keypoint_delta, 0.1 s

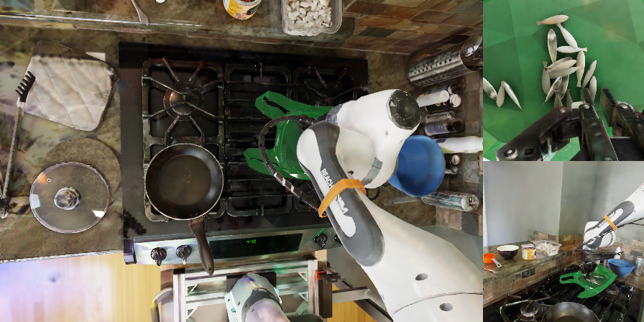R 345 694 75, 0 100 -1, -92 0 40, 16. Camera 770, 21 98 -1, 98 -21 0

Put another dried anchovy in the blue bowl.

R500503500504499498496499502
